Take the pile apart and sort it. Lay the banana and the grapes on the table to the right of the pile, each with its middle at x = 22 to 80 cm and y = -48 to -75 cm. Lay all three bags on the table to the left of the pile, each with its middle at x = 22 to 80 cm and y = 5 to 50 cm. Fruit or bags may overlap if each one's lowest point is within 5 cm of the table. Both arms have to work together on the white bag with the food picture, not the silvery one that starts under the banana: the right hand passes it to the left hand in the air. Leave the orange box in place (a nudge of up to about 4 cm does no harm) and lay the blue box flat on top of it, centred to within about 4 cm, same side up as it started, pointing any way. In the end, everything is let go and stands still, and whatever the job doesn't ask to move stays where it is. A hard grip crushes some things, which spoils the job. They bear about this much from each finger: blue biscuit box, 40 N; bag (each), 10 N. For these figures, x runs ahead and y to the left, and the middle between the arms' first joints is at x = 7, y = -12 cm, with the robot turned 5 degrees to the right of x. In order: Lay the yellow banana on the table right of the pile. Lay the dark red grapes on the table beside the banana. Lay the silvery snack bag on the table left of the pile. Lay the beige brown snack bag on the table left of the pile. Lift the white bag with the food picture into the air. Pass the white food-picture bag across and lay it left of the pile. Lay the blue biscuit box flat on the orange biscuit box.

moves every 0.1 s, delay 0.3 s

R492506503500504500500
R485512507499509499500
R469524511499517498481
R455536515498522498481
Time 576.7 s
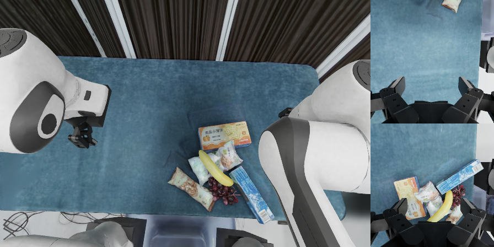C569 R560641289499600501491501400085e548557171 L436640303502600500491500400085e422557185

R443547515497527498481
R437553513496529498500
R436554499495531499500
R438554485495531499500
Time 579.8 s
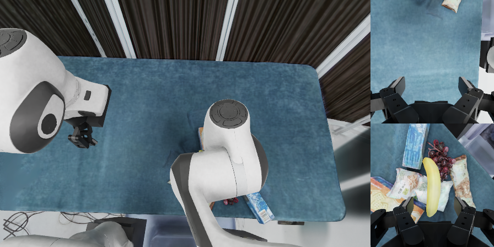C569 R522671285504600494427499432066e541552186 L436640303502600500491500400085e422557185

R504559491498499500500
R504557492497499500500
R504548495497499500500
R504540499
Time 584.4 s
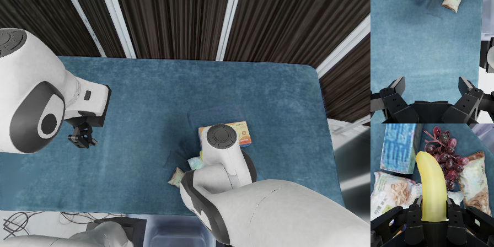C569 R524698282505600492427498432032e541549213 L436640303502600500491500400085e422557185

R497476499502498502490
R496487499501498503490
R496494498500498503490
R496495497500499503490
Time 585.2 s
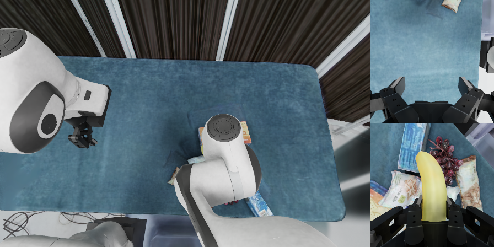C569 R524685283506600494427501431032e540550196 L436640303502600500491500400085e422557185

R500497499
R501498499
R502500499
R502502499
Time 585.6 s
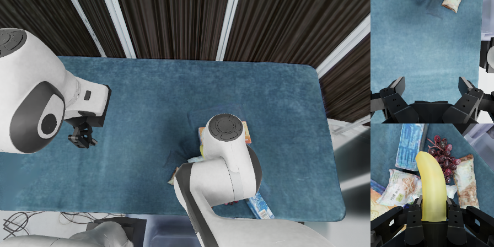C569 R523684283505600495428500431032e540550195 L436640303502600500491500400085e422557185

R501502499
R501502500
hold
hold
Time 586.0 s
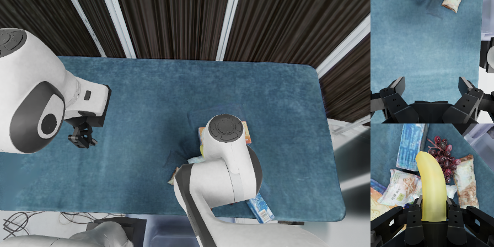C569 R523683283505600495428500431032e540550194 L436640303502600500491500400085e422557185

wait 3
R507491507498500499490
R514482513497500497490
R535481526495499494490
R554482538494499492490
R572488544492499490490 L510505502500498500500
R580496544491500490490 L519510504500497500500
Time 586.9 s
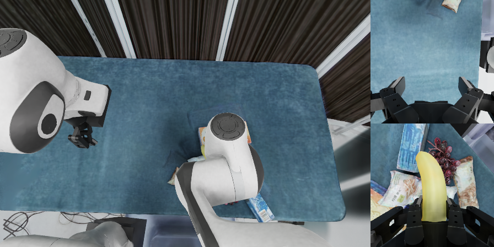C569 R525682283505600494428499431032e540550194 L436640303502600500491500400085e422557185

R584503532489500491490 L539519507500494500500
R584507521488500491490 L558529509500491500500
R585508507488499491490 L573539505499489500500
R586505499488499490490 L580544500498488500500
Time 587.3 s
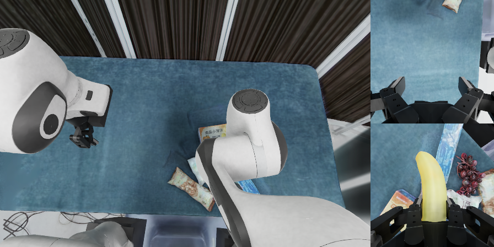C569 R545676293514599490428504431032e540550199 L438640303502600501492501400085e423557186

R587503490488499489490 L579547488498487499500
R587501484489499488490 L576547478498486499500
R576514488490499489490 L573547473499485499500
R565527494491499491490 L572546472499485499500
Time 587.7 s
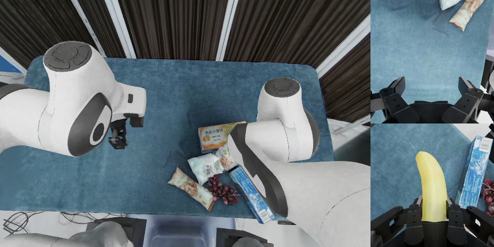C569 R570678293521596481428502431032e544549209 L457649304501600501502501400085e425554192

R541545501493499494490 L573545477500485499500
R524560508496499497490 L575545482499485499500
R512567511498500498490 L578546486498485499500
R507570511 L581547488497485498500
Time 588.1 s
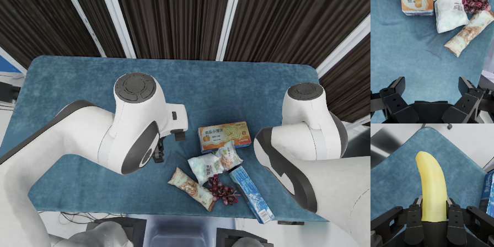C569 R592680287530591473429503430032e548549214 L479661296500600501515501401085e429552199

R506558511 L579543491497486498500
R507547511 L573541494497487498500
R509534511 L556533499497490499500
R509526512500501497490 L543526503497492499500
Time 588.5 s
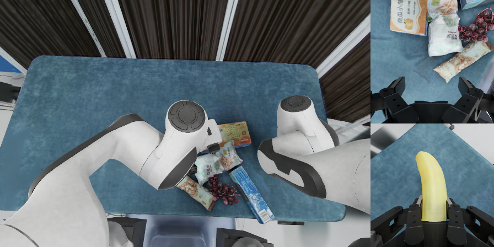C569 R594697286531591471430502429032e558551227 L501673290500600503530503405085e436550211

R509517511501501497490 L525517506498495499500
R508512510501501497490 L513509507499497499500
R508509510501500497490 L506505506
R508508509501500497490 L502502505
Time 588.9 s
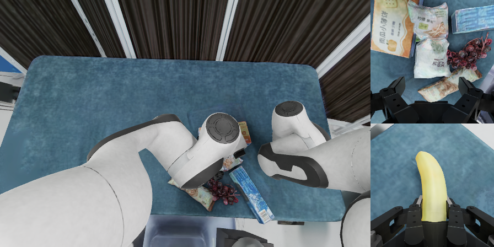C569 R594706287530590470429500429032e564555236 L517682287500600500538500408085e442550228

R508508508501500497490 L501501504
R507508508501500497490 L501502504
R506508507 L501502503
R504507505 L501502502
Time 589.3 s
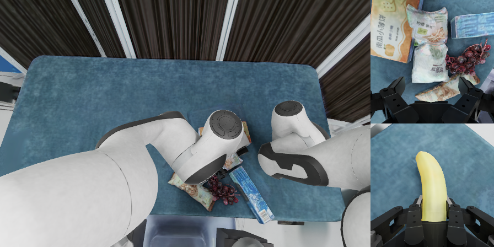C569 R594706287530590470429500430032e565555238 L519684287501600499540498408085e443551232

R502505503 L501502501
R501502501 L501502500
hold
R500497500
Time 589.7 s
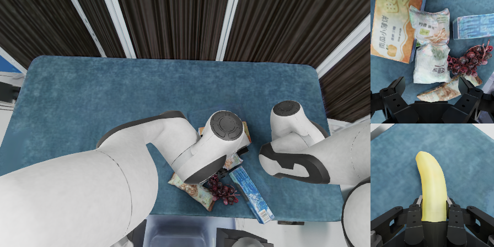C569 R596708289532590470429502430032e566557240 L519684288501600500540500408085e443551232

R500496499
R500496499
R500497499
R500497499
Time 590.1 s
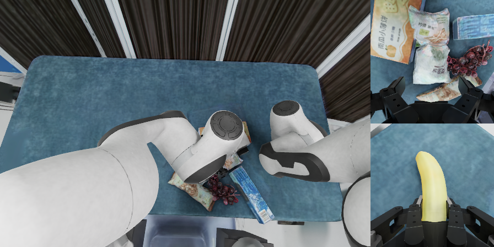C569 R596709289532590470429502430032e567557241 L519684288501600500540499408085e443551233

R500497499
R500497499
R500497499
R500497498
R500498498
R499499497
R499499497
R499500497
R499500497
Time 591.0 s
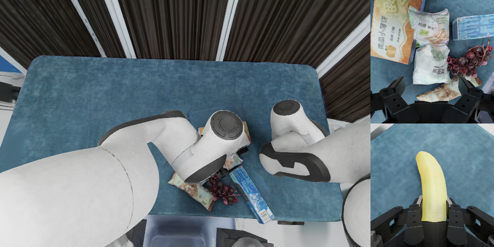C569 R596709290532590471429503430032e567557241 L520684288501600500540499408085e443551233

R499500498
hold
hold
hold
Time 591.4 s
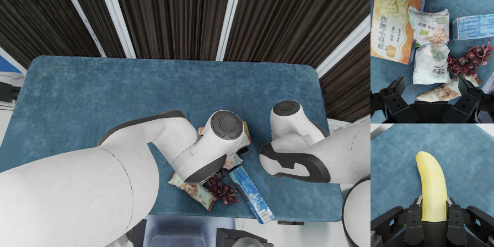C569 R596709289532590470429503430032e566557240 L520684288501600500540499408085e443551233

hold
R500500501500500500539 L488498500
R500500501500500500539 L477497500
R500500501500500500539 L455494500
R500500500500500500529 L435491500
